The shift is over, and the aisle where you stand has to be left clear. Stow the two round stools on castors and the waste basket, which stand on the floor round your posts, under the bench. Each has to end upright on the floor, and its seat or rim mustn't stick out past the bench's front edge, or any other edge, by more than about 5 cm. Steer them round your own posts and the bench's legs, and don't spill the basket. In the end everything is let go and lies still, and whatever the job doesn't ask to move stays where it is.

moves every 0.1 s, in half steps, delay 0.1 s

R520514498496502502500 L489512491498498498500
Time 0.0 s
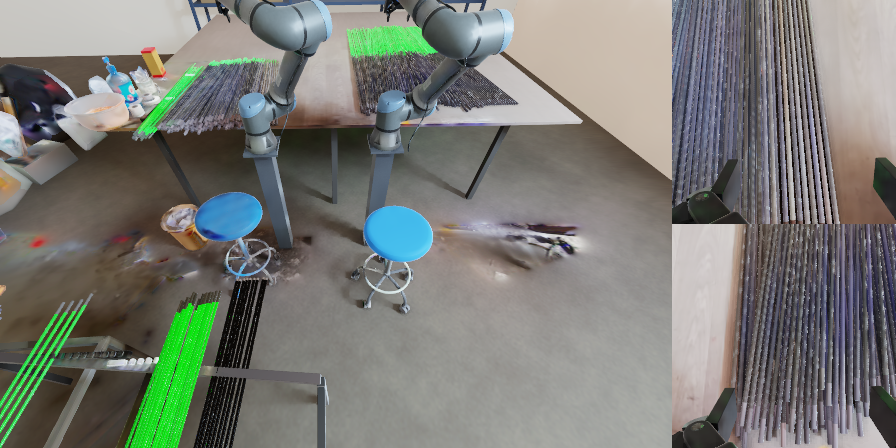C550 R573589636498587548600500503088 L390587631498588548600499505087

R541528494490504503500 L476524480
R570550484486506505500 L461542466496496496500
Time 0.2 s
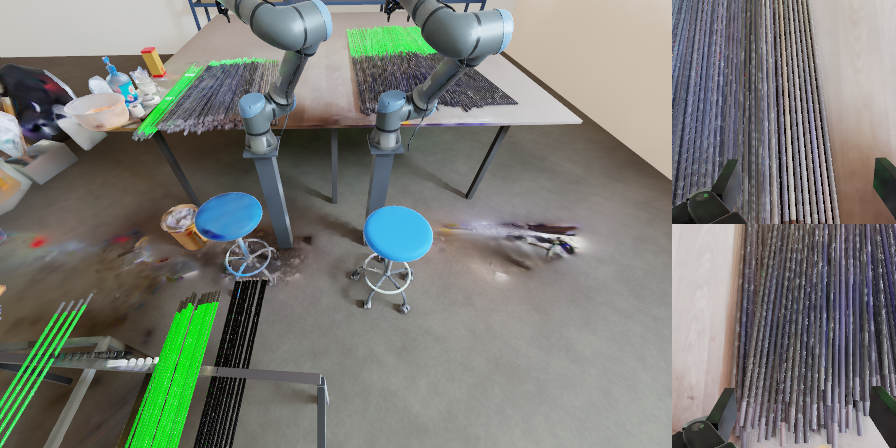C550 R576591635498589546600501502088 L388589629499588547600499506087

R582558478483508506500 L456548460496496496500
R598570461485508507500 L444560451495494491500
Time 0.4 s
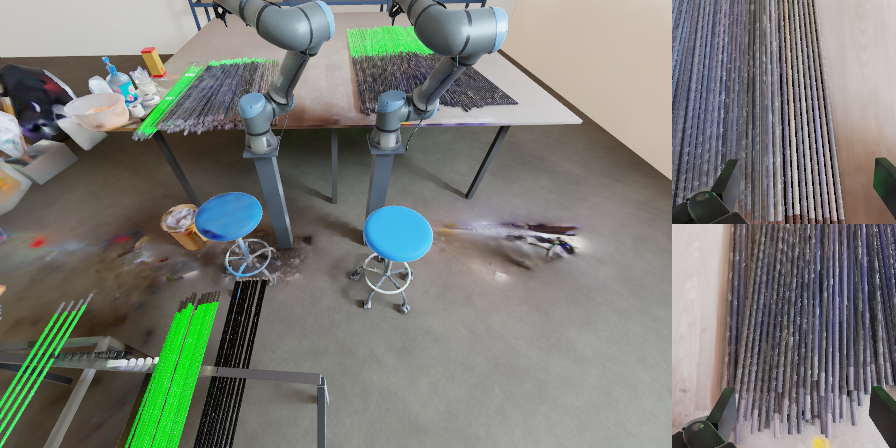C550 R583596633497591542600503500088 L384594626499589546600497507087

R603572449485510509500 L439566446495494491500
R603574433487510507500 L433574440495494491500
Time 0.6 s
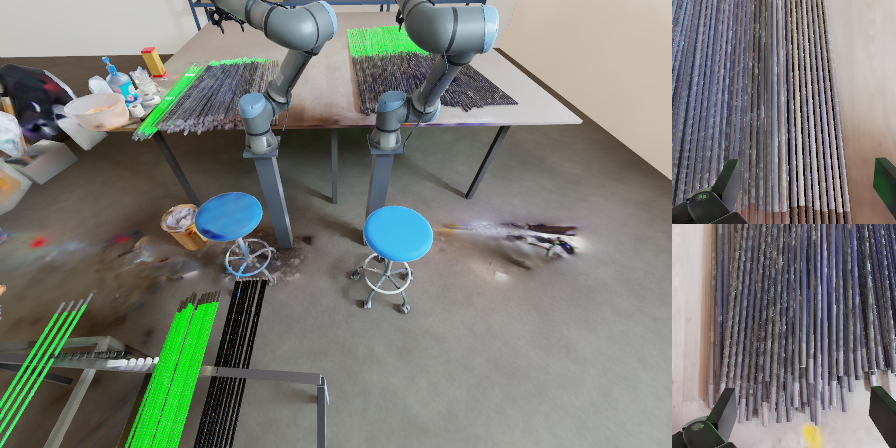C550 R592602629496592538600505497088 L378599621501590545599495509087

R601572425489510507500 L436574436495494491500
R594570416493510505500 L436574432497494492500
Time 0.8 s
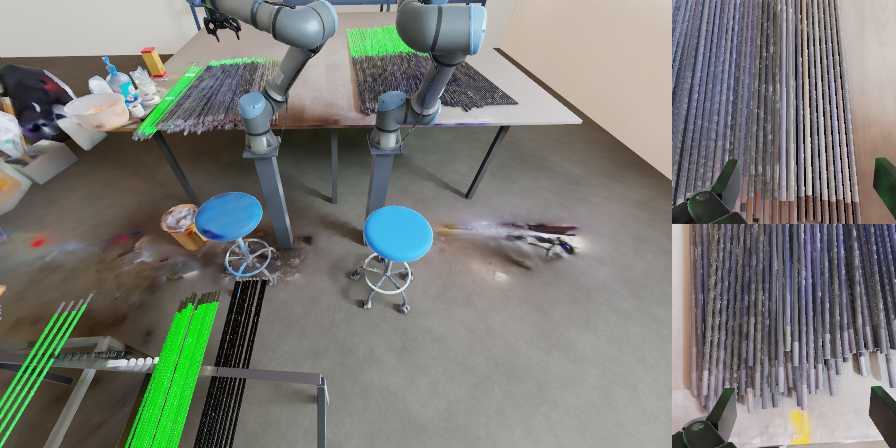C550 R602609622495594535600507494088 L373606615502590543599492511087

R591570410495510508500 L438572432499494492500
R583568405495512506500 L440572430499494492500
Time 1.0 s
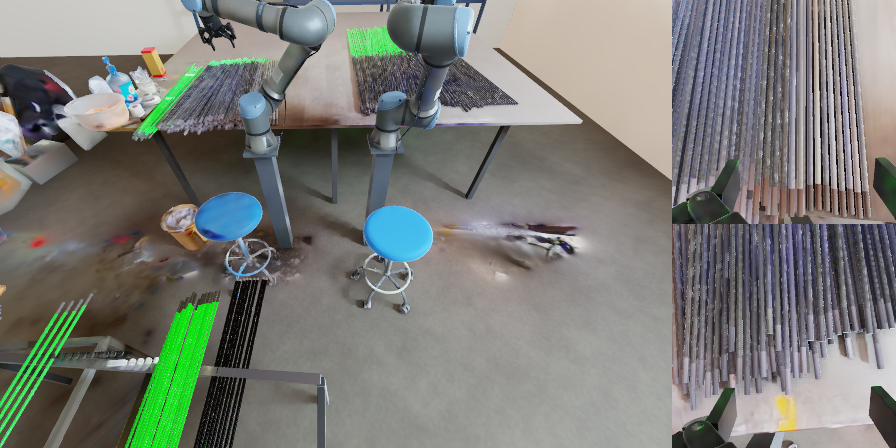C550 R610615614495594533599509490088 L367613609504590542599490513087

R580566401495512506500 L440572428499494490500
R574566396498512504500 L443572424501494490500
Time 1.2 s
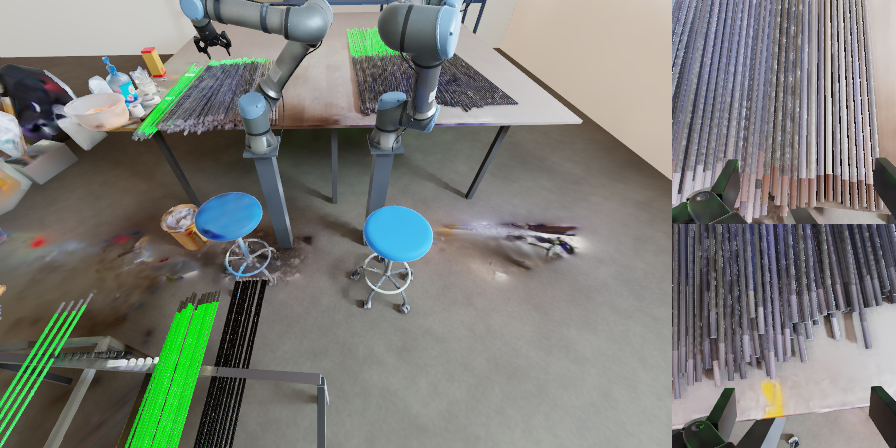C550 R617621606494595532598511486088 L362619603506591542598487514087

R570564392500512504500 L445572421501494492500
R565566388500512502500 L449570419503494492500
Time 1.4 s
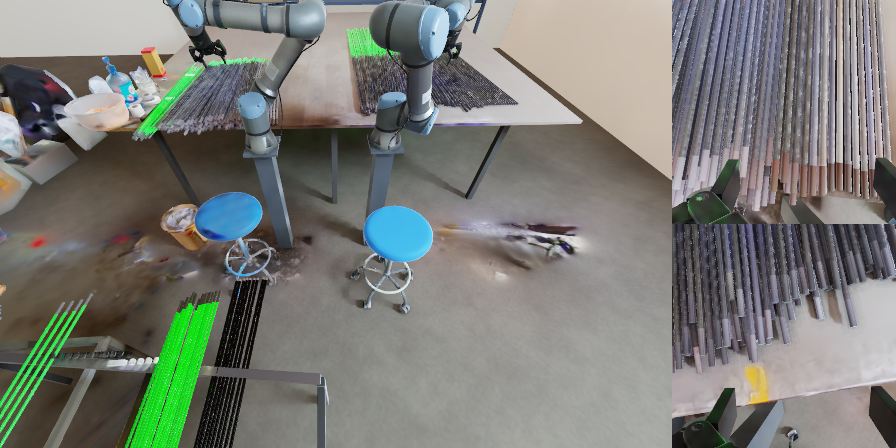C550 R624627596494594532598512483088 L356626595507590543597485516087

R561564387500512502500 L452568417503494492500
R553566382502512502500 L456568414505494492500
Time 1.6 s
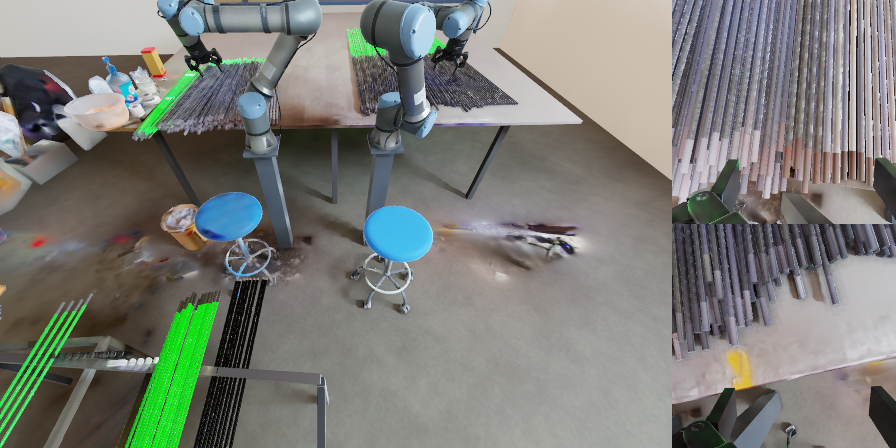C550 R630633586495595532597512479088 L352632588509590544597482518087

R549564380502512502500 L458566410505494492500
R542564377502514502500 L464566408507494495500
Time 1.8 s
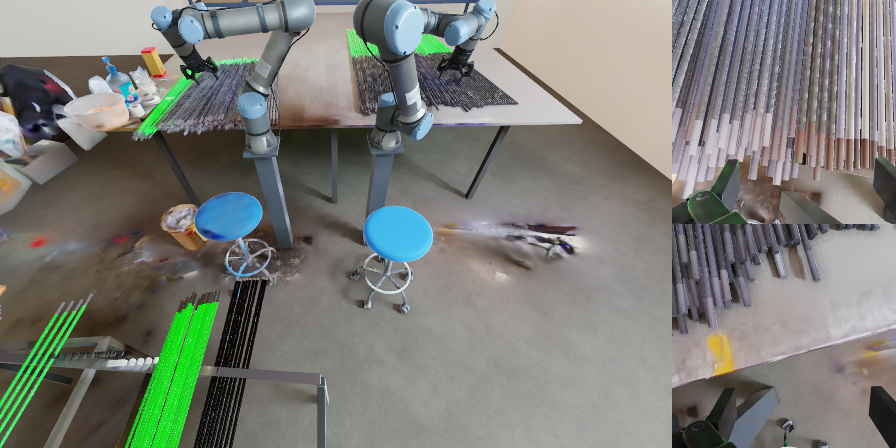C550 R634638575496594533596513475088 L348638580510589545596480519087

R538564377502514500500 L467566406507494495500
R528564374504514500500 L473564405508492497500
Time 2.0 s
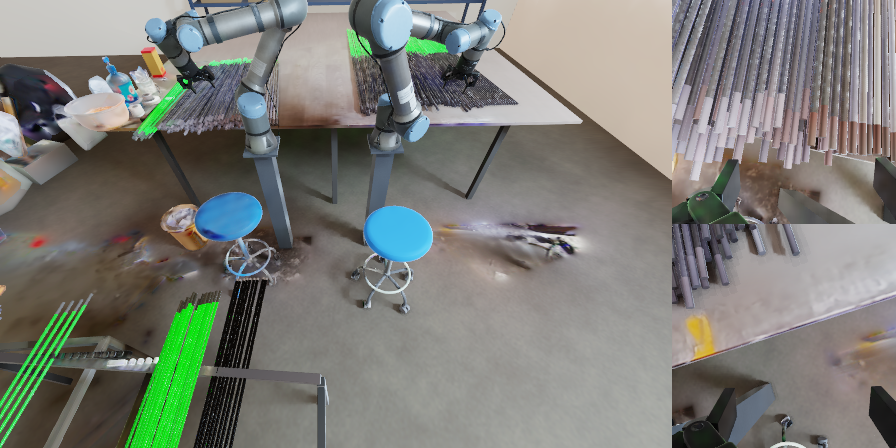C550 R638644564497594534595513471088 L345644572510588547595478521087

R520564373504514500500 L475564401509492495500
R510564372504514500500 L481562400510492497500
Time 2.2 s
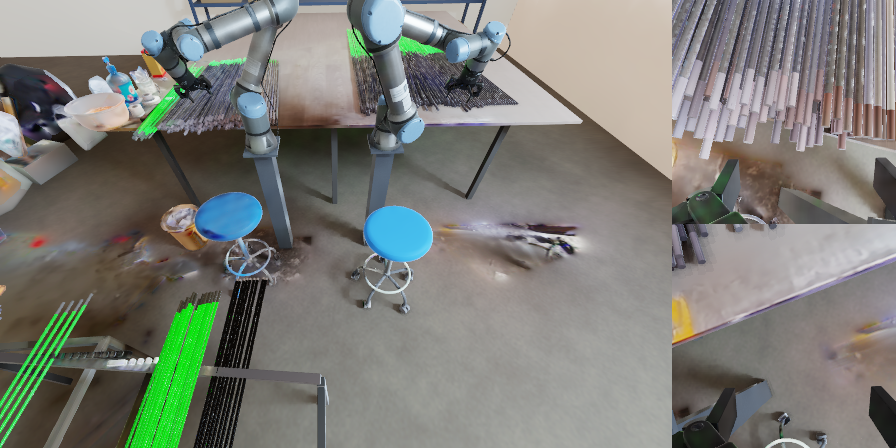C550 R640650552499594535594514467088 L343649563510586550594476523087

R504564372502514498500 L485562398510494497500
R494564371504514498500 L491560399510494499500
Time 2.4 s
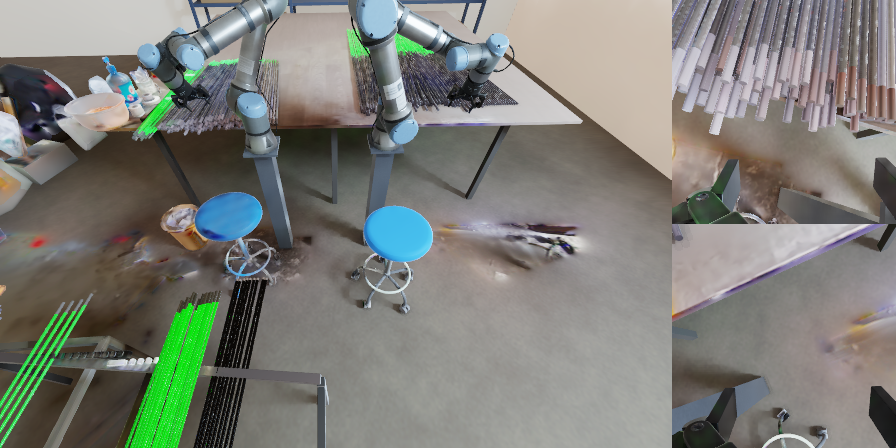C550 R641655541501593536592514463088 L341655554510584553594474524087

R486564372504514498500 L496560397510494499500
R474566375504514498500 L502558398510492501500
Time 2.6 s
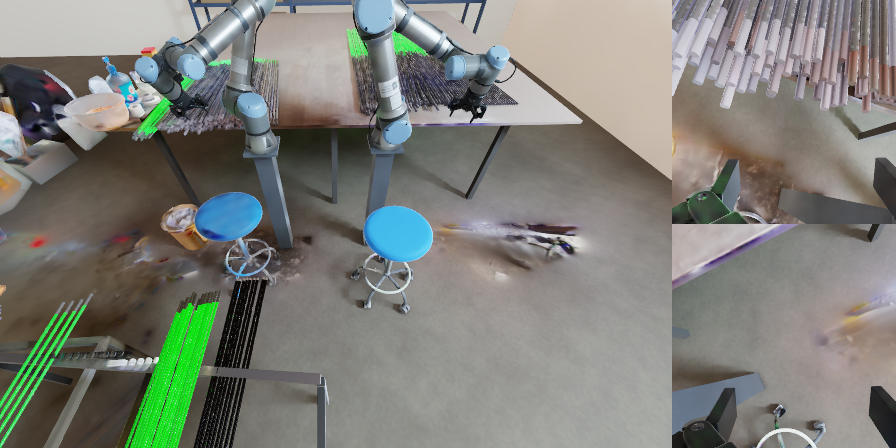C550 R640661529503593537590514459088 L341660545509583556593473525087

R465564376504514498500 L508558398512492503500
R455564379504514498500 L513556399512492503500
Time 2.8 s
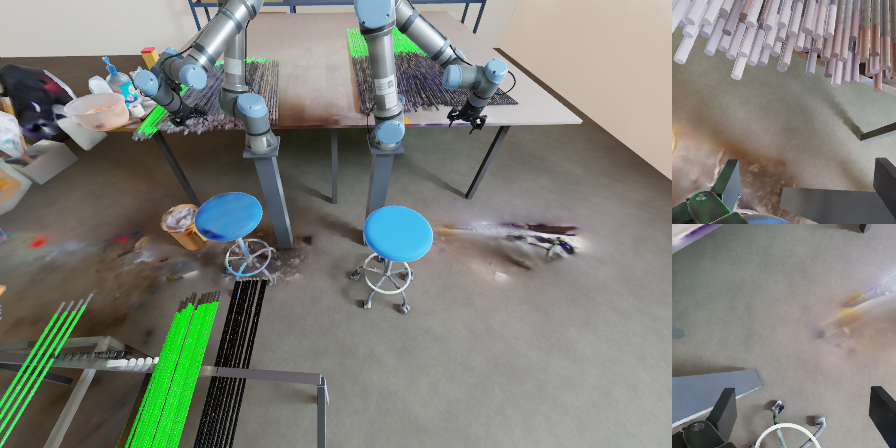C550 R637667518505592538589513456088 L341666535507581559593473526087

R449564381504514498500 L516558397514492505500
R438564390504514498500 L520556397512492505500
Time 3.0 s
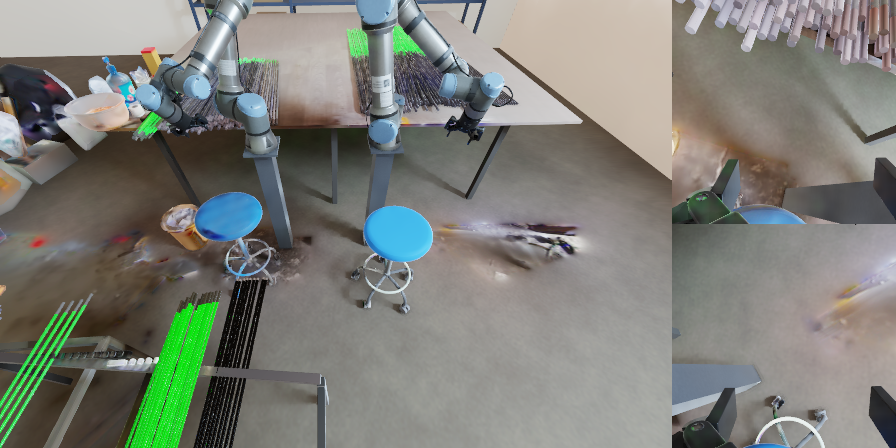C550 R632672507507592539587513452088 L343671526505578562592473527087

R432564391504514496500 L522556398511490507500
R423564396504514496500 L527556400511490507500
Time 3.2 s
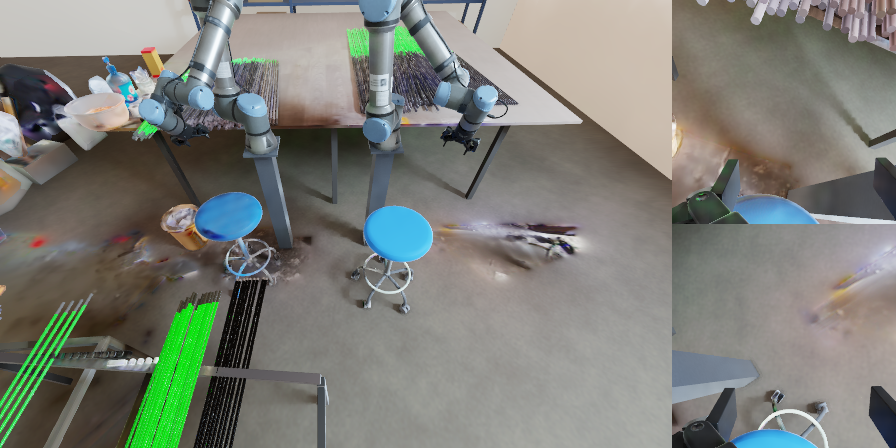C550 R626678497510591540585513448088 L344676517501576565592474529087

R421564398504514496500 L531556400511490507500
R415562404504514496500 L535558401511492509500
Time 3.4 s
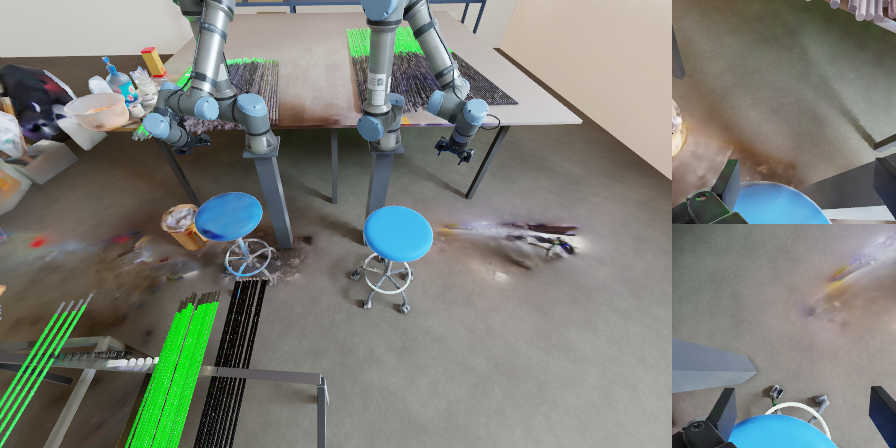C550 R619684488513591540582513445088 L347681508497573568592475531087

R412562405504514496500 L537558401509490509500
R408562409502514496500 L539560403509490511500
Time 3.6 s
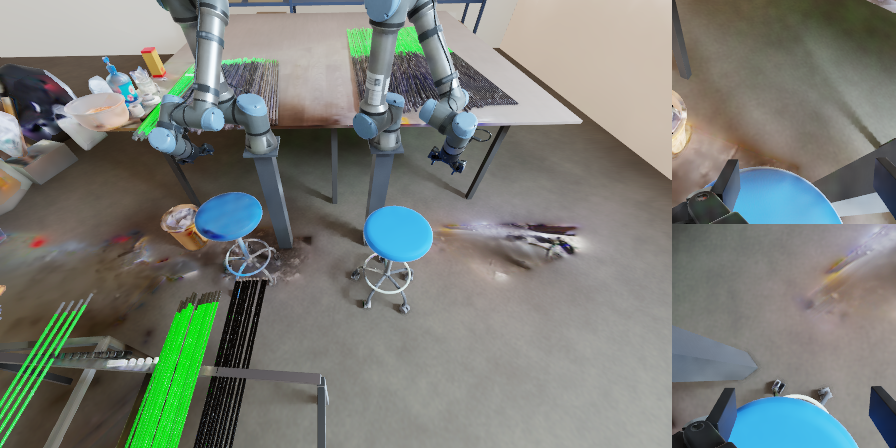C550 R611689479516590541580513441088 L350686500493571570592477532087

R406564413502514496500 L541560405509490511500
R401562416501514494500 L545562410509490513500
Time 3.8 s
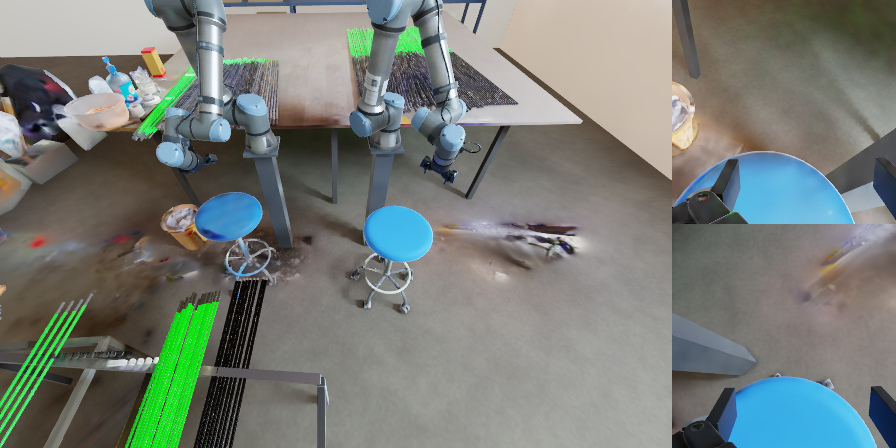C550 R603695471518589541578512438088 L354692491489569572591479535087

R399564418503514494500 L547562410509490513500
R399564420501514494500 L550564414509488513500
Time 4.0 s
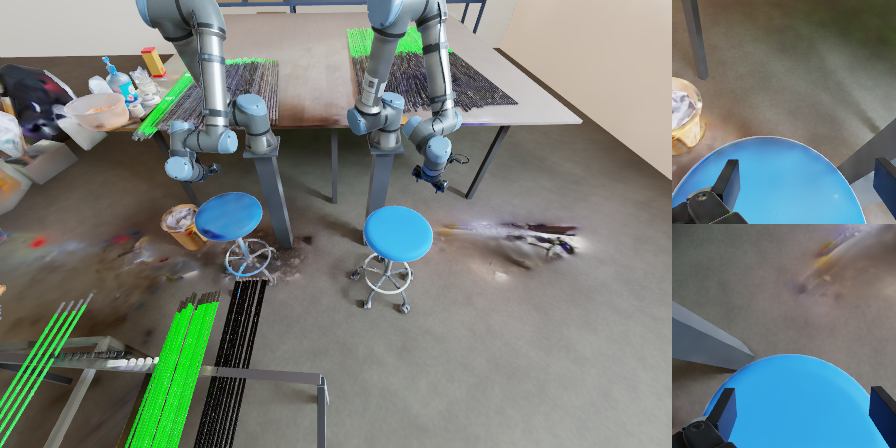C550 R594701464522589540575511435088 L358697483483566573591482537087

R399566422501514494500 L550566414507490513500
R396568426501514494500 L552570418507488513500
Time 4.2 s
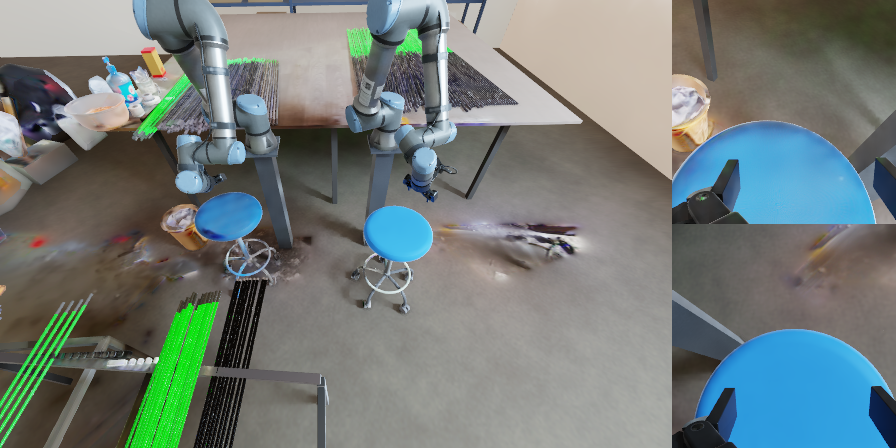C550 R585707457525588539572510432088 L363703475478563574590484540087

R394570426501514494500 L552572418507490513500
R394572430501514494500 L553576423507488513500
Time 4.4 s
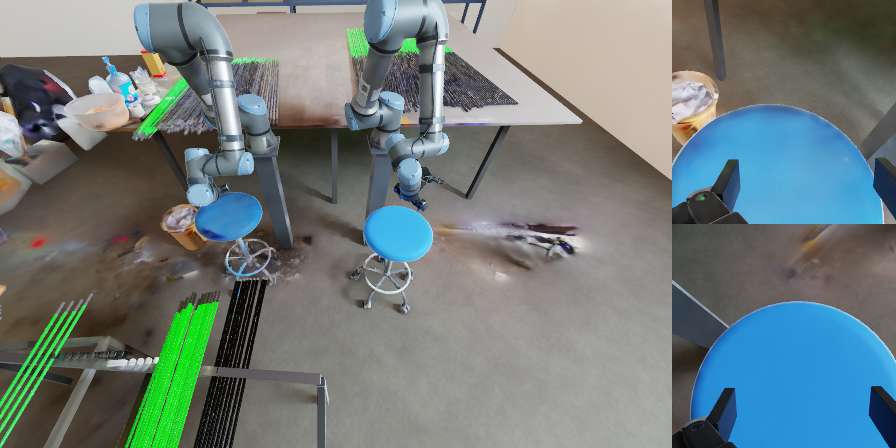C550 R575713450529588539569509428088 L367710468473561575589487543087

R396572432499514494500 L553576425505490514500
R396574436499514494500 L553578429505488514500
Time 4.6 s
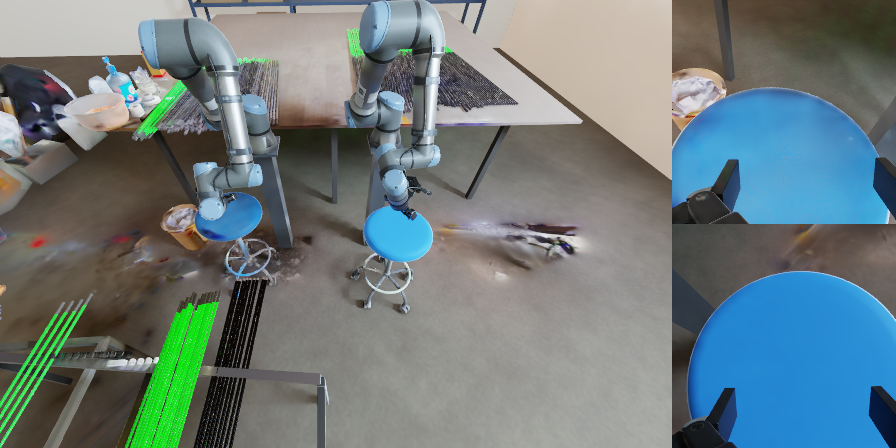C550 R566719444532587537566507425088 L372716461468558575588490546087

R396574436499514492500 L553580431505488514500
R395578440499514492500 L550584438505488513500
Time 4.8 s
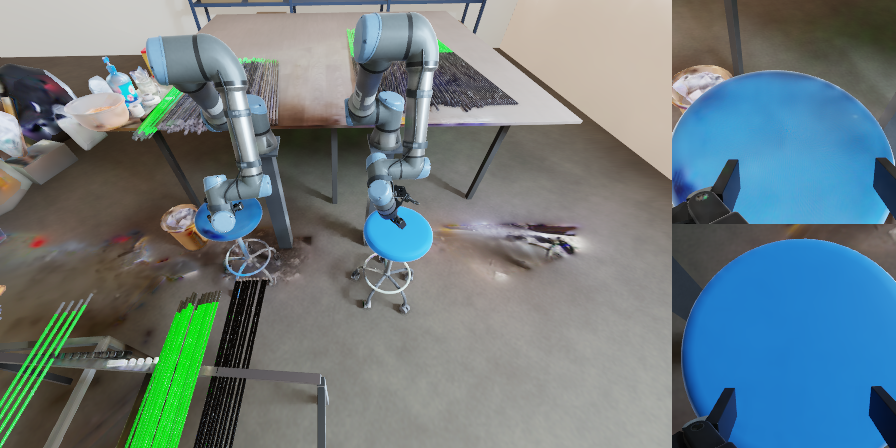C550 R557726438535587535563505423088 L377724455463556574587493549087

R395578440499514492500 L550584440503490512500
R404576449497512494500 L545578450503490510500
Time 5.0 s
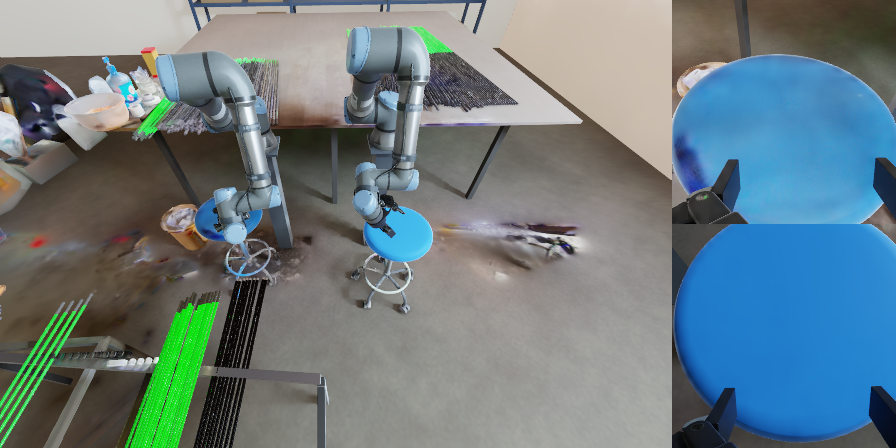C550 R547733432539586533560503420088 L381731449458553574586496551087

R412572452497510494500 L540570456503492508500
R431560465498508496500 L531558469501492506500
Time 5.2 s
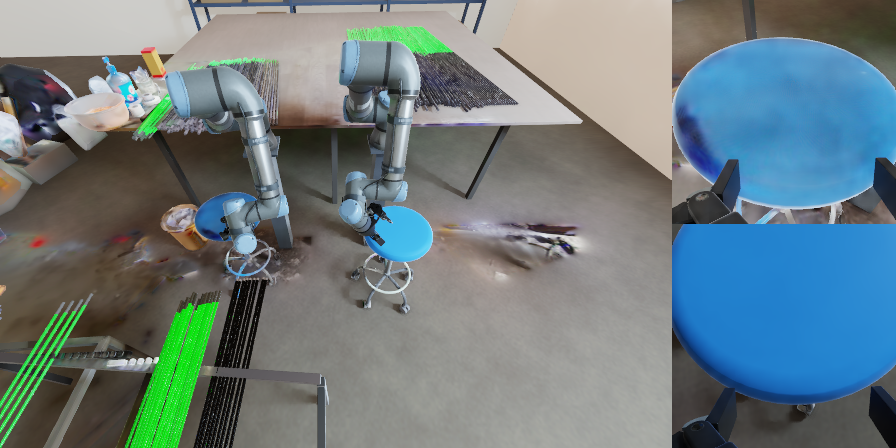C550 R539739428542586530557501418088 L385738445455552573584498554087

R443550471498508498500 L525550472501494506500
R469528487 L513528485
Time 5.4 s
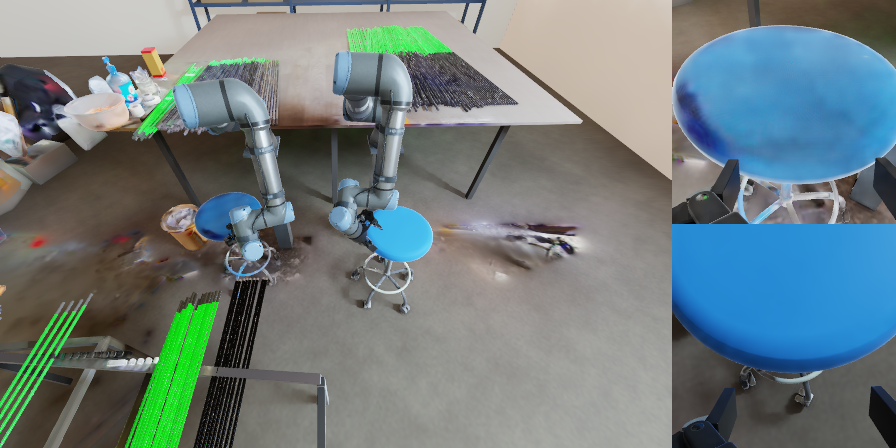C550 R533744425543585529555500417088 L388742443452551572583499556087

R486514495 L507514493
hold
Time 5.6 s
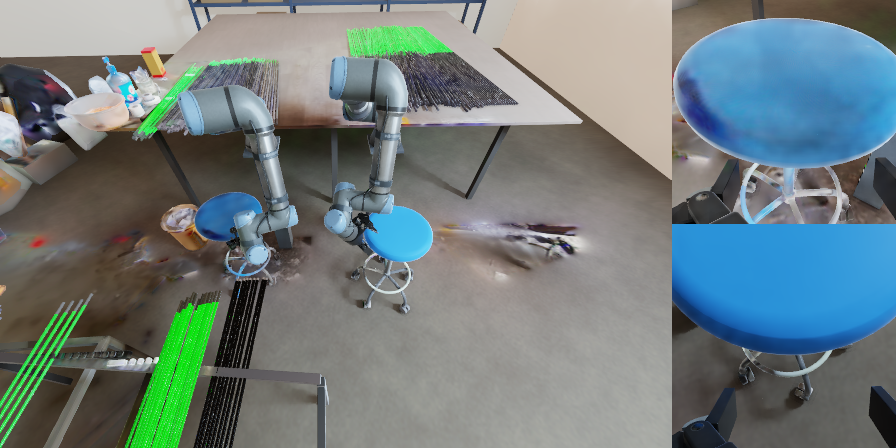C550 R532746424544585528554500416088 L388744442452550572583500556087

hold
R500512502 L500516500
R498524504 L500530500
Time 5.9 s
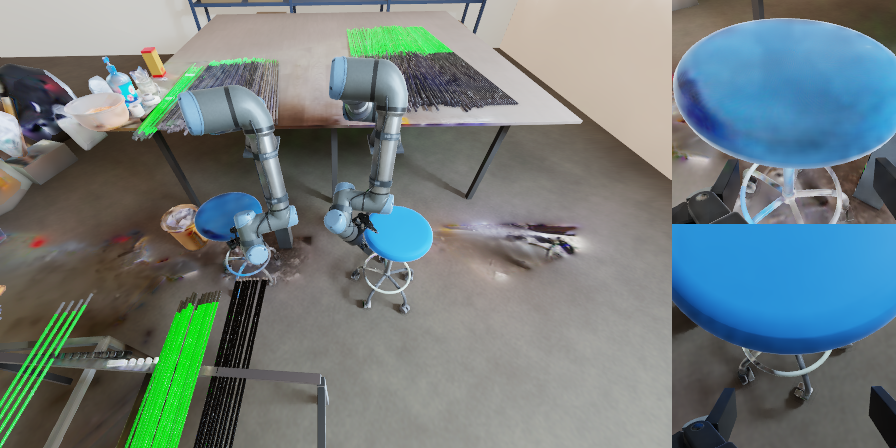C550 R532746424544585528554500416088 L388744442452550572583500556087

R499542506 L498554504
R501552506 L495566506
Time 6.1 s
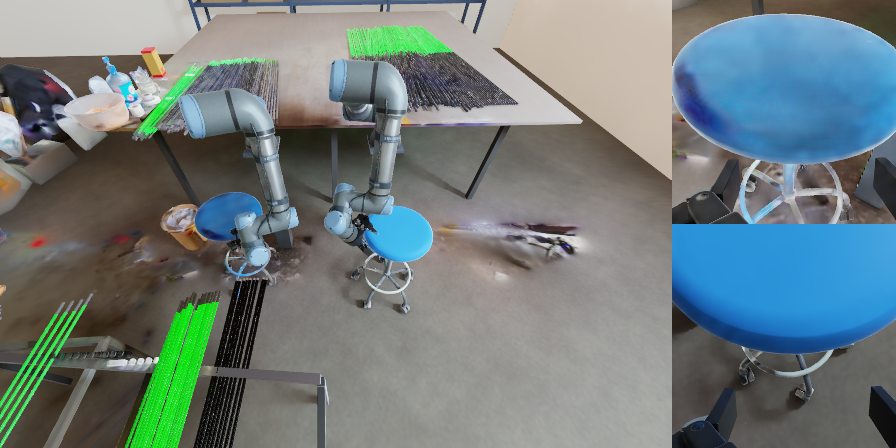C550 R532749425544585528554500416088 L388748442452550572583500556087

R507560511 L489572515
R513560511500502500500 L486566519
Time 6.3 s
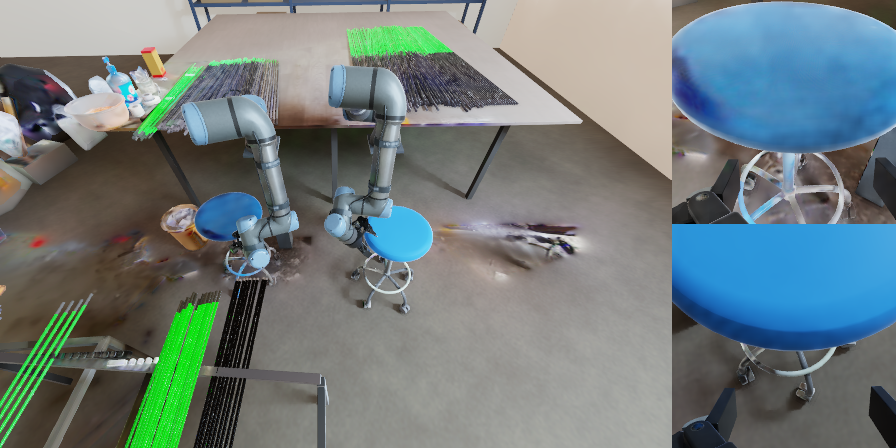C550 R532755426544585528554500416088 L388755443451550572583500556087

R521554514 L479546528
R527546517 L479528530
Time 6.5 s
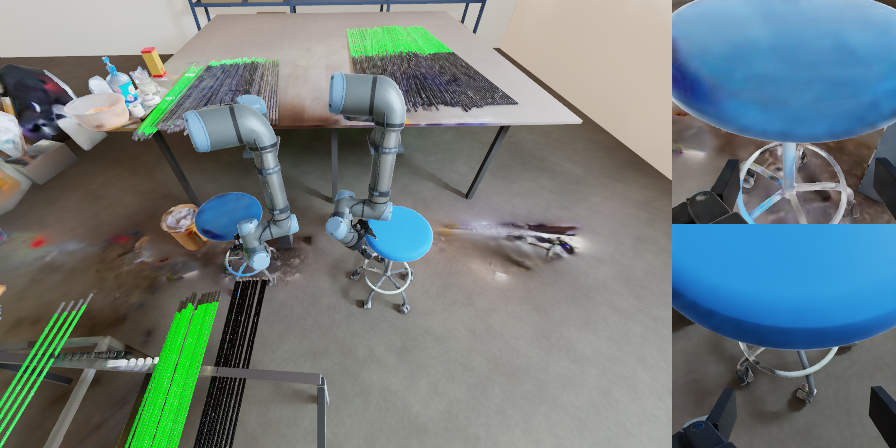C550 R533760427544585528553500416088 L386760445451550572583500556087

R528528519 L479510528
R528516519 L484506525
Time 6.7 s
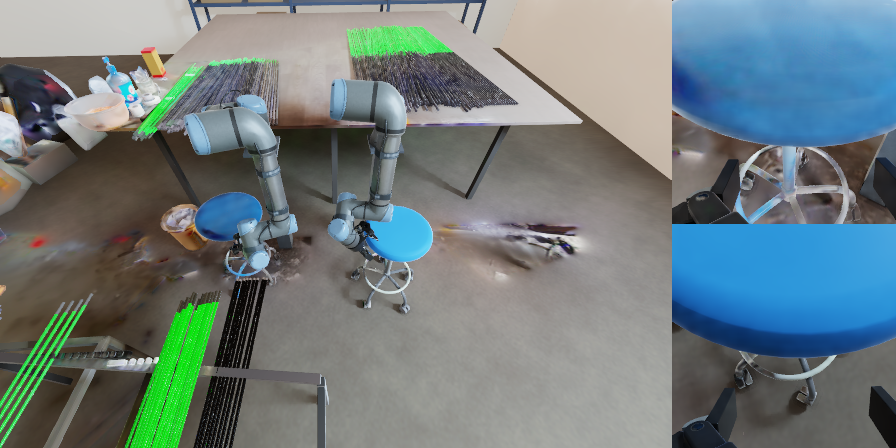C550 R536763428544585528554500416088 L385761448451550572583500556087

R527504517 L470502517500508500500
R525502516 L457500512500516500500
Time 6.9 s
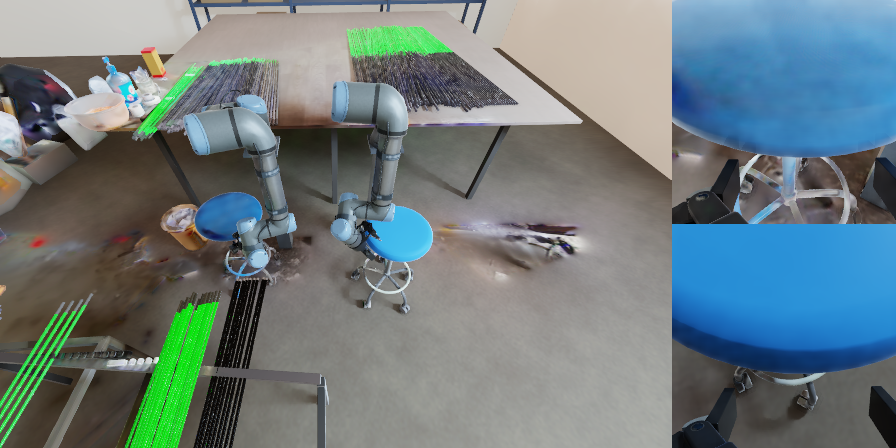C550 R538764430544585528554500416088 L383762450452550572583500556087

R531500513500496500500 L434500514500526500500
R537498508500494500500 L424498523500530500500
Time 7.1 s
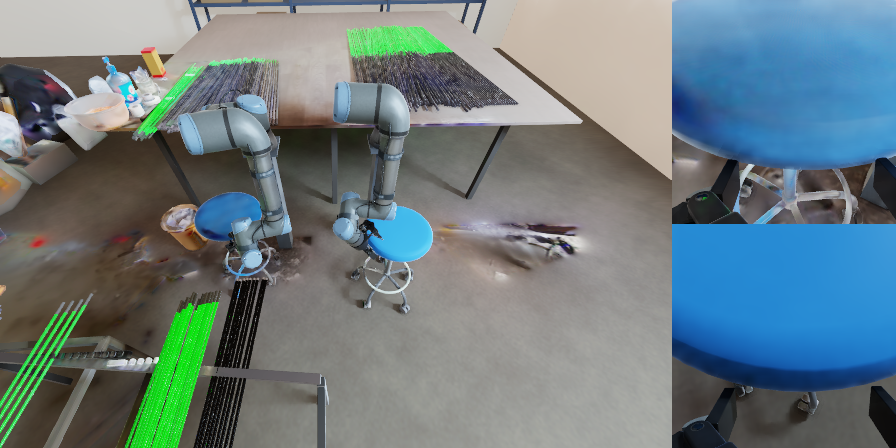C550 R541764431544585528554500416088 L378762451457550575587500549088

R556498505500488500500 L414500534500532500500
R568498506500484500500 L414500540500530500500
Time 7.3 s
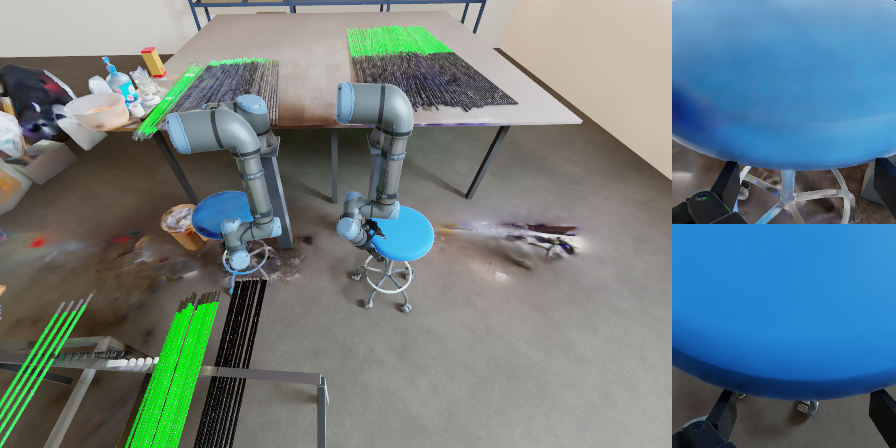C550 R545764432543585529556500417088 L370762454465550579592500540088

R589498510500476500500 L417500546500528500500
R599498513500474500500 L421500551500526500500
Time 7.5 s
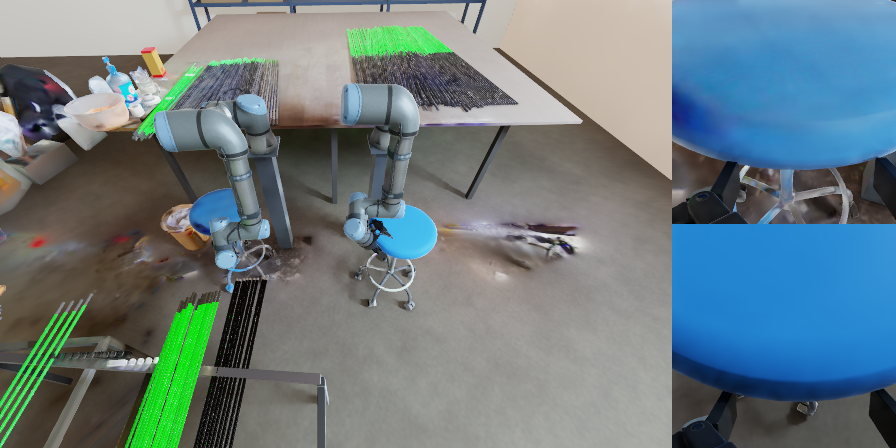C550 R552764433541585532562500421088 L362762457473550582595500532088

R612496523500474500500 L429500556500522500500
R616496529498476500500 L432500556500518500500
